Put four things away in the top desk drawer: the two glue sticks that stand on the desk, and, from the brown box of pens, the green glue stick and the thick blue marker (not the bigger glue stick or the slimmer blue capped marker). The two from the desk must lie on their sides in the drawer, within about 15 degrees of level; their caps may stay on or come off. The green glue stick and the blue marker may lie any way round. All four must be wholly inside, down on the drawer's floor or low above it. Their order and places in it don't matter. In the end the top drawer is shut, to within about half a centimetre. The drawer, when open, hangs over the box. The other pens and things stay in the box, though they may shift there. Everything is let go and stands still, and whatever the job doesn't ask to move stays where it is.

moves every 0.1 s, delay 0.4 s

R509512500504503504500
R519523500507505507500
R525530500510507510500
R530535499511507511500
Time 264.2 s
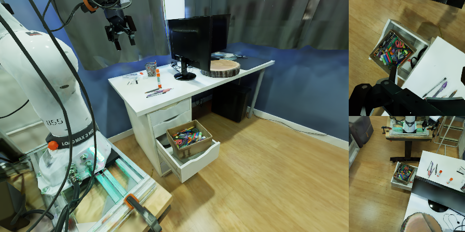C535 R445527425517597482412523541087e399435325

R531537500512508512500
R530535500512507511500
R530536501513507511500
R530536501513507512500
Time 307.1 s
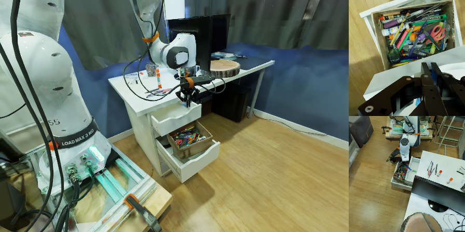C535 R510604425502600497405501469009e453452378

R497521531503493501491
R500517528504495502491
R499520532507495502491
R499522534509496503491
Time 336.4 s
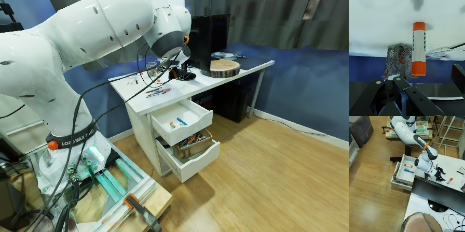C535 R467584527446550568422501438066e486502380

R502499499
R501497498
R500498498
R499498498
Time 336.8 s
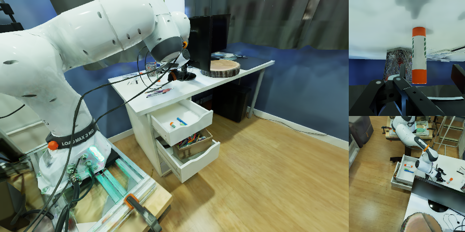C535 R467588529446550568422500438066e486504382

R499498498
R499498498
R499498498
R499499498
R499500497
R498501497
R499501497
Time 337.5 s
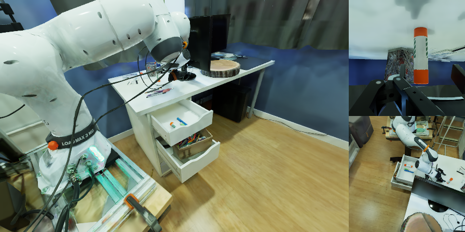C535 R467587529446550568422500438066e486504382

R500501498
hold
hold
hold
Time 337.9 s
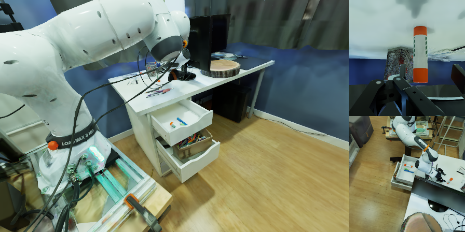C535 R467587529446550567422500437066e486504382

hold
R495506510
R490511520
R490511520
R490513526
R491514528
R493516528500503502500
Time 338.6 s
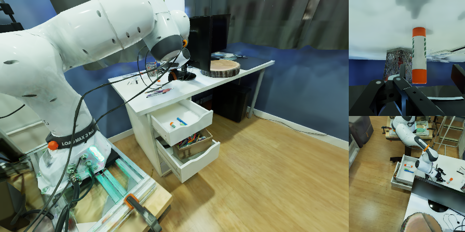C535 R466588529446551567422500437066e485504383

R496515523500503503500
R497514521500503503500
R499513518500503503500
R499512517500503503500
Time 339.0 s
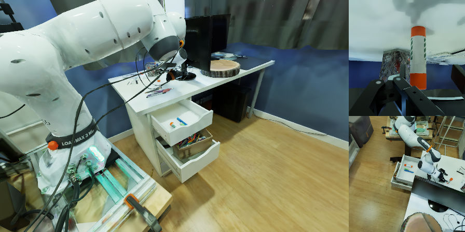C535 R462590533446552566423501436066e482505387

R498512516500503503500
R497512516500503503500
R497513516500502502500
R498513515499502502500
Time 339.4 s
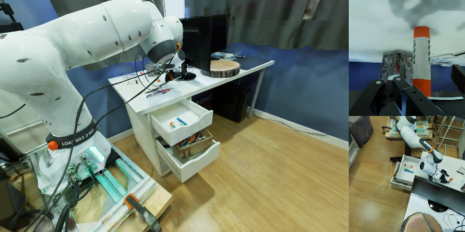C535 R460592537446552566423501436066e480508390

R500512513499502502500
R501510510499502502500
R502509508499502503460
R502508507499502503460
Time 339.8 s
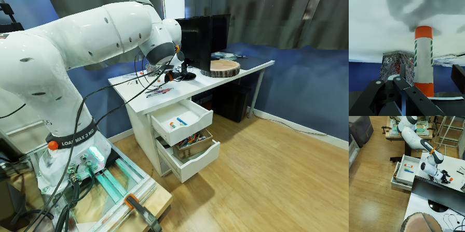C535 R458593539446551566423502436066e478510392

R502508506499502503460
R501508506499502502460
R501506504500502501460
R500503503500501501466
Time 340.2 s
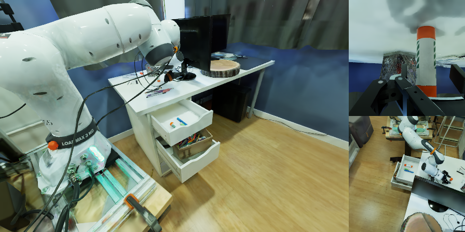C535 R458594540446551567423501436053e477511394

R501501501500500500473
R500501500500500500473
R500501500500500500473
hold
